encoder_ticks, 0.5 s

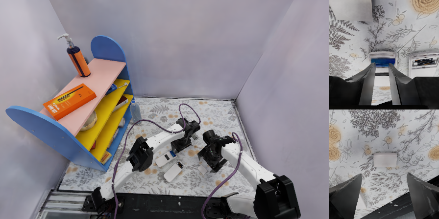R joints 19 79 51 -59 8 68, 199 -227 65, 10 -12 -99, -76 -65 1, 74. L joints -53 147 140 -82 0 3, 284 -57 40, 1 0 -100, -82 -57 -1, 21. Camera -75 8 859, 64 1 -77, 4 -100 1
2262,2945,2626,1379,2136,2824,74,1448,3726,3643,1114,2046,2084,21

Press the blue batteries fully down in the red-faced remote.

2262,2945,2626,1379,2136,2824,74,1448,3767,3662,1105,2045,2088,21
